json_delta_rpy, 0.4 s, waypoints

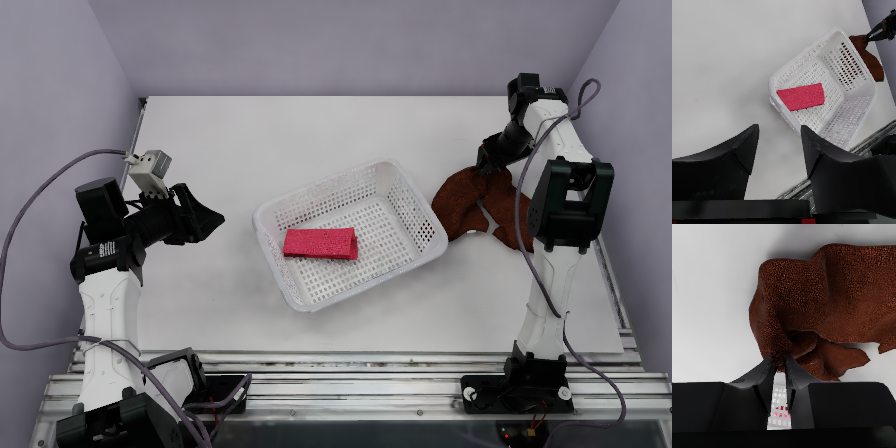R 486 -306 69, 16 1 -99, -92 -37 -15, 11. L 273 269 219, 74 -51 -45, -30 -84 46, 45. Camera -166 32 953, 50 0 -87, 0 -100 0

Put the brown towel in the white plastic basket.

{"right": {"position": {"x": -5.5, "y": -0.1, "z": -8.3}, "rotation": {"roll": -0.2, "pitch": 2.0, "yaw": -0.5}, "grip": 0.00}, "left": {"position": {"x": 6.8, "y": -1.2, "z": 16.7}, "rotation": {"roll": -0.3, "pitch": -4.2, "yaw": -1.4}, "grip": 0.55}}
